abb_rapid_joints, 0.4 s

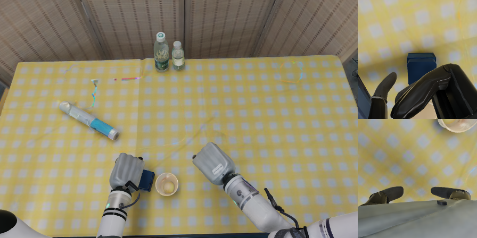R joints 60 -72 5 -124 -35 61 -75, 360 -101 145, 0 0 -100, 68 73 0, 43, tips -15 96 123, -25 131 136, -30 87 92, -42 91 72, -59 88 68. L joints -49 -102 -15 -119 23 95 95, 342 146 106, 0 0 -100, 97 -25 0, 65, tips 8 82 130, 24 136 140, 32 81 94, 39 80 74, 53 87 60. Camera 204 -10 872, 40 1 -92, -1 -100 -1
T_ROB_R: MoveAbsJ [59.8,-72.1,4.5,-123.7,-34.8,61.4,-74.6], vmax, fine, tool0;
T_ROB_R: g_MoveTo 42.9;
T_ROB_R: Set_thumb [-14.6,95.8,122.9];
T_ROB_R: Set_index [-25.5,130.9,136.1];
T_ROB_R: Set_middle [-29.8,86.8,92.1];
T_ROB_R: Set_ring [-41.8,91.4,71.6];
T_ROB_R: Set_little [-59.1,88.3,68.2];
T_ROB_L: MoveAbsJ [-48.9,-101.7,-15.4,-118.9,23.4,94.5,94.5], vmax, fine, tool0;
T_ROB_L: g_MoveTo 65.0;
T_ROB_L: Set_thumb [8.3,82.4,129.8];
T_ROB_L: Set_index [24.4,136.3,140.0];
T_ROB_L: Set_middle [31.8,81.2,93.7];
T_ROB_L: Set_ring [38.8,80.2,73.9];
T_ROB_L: Set_little [53.1,86.9,59.6];

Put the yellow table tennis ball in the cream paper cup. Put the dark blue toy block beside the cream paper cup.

T_ROB_R: g_MoveTo 49.3;
T_ROB_R: Set_thumb [-14.4,96.2,122.4];
T_ROB_R: Set_index [-25.4,130.4,136.0];
T_ROB_L: MoveAbsJ [-46.6,-96.6,-13.9,-122.3,24.6,93.0,93.2], vmax, fine, tool0;
T_ROB_L: g_MoveTo 71.1;
T_ROB_L: Set_thumb [8.3,82.6,129.7];
T_ROB_L: Set_index [24.4,136.2,140.0];
